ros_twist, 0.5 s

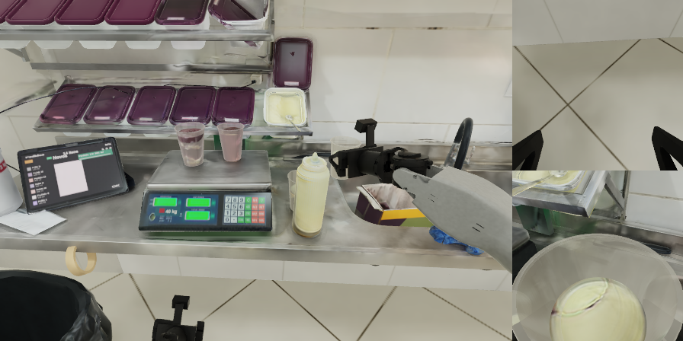R 785 -180 159, 90 33 -28, 35 -94 0, 70. L 586 275 -304, 77 4 -64, -3 -99 -10, 89. Base. Camera 151 59 466, 88 0 -48, 1 -100 0

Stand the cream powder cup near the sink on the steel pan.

right_twist: {linear: {x: -0.003, y: 0.094, z: 0.202}, angular: {x: 0.00, y: -0.01, z: 0.00}}
right_gripper: {position: 0.065}
left_twist: {linear: {x: 0.000, y: 0.000, z: 0.000}, angular: {x: 0.00, y: 0.00, z: 0.00}}
left_gripper: {position: 0.089}
cmd_vel: {linear: {x: 0.000, y: 0.000}, angular: {z: 0.000}}
